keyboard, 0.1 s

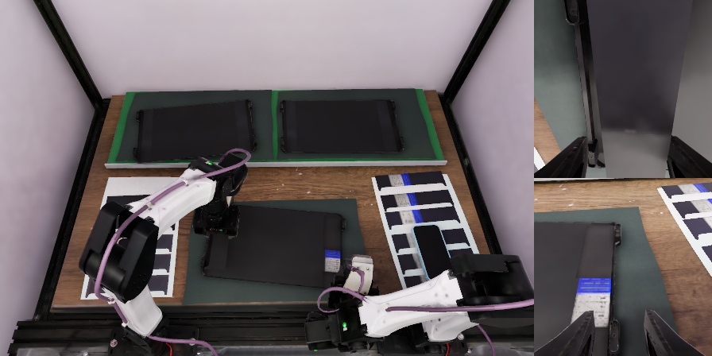R 182 879 299, 9 49 86, 99 0 -10, 32. L -130 889 401, -3 100 -6, 100 3 -7, 50. Camera 953, -1 84 54, 100 1 0

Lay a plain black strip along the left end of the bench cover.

L> x7
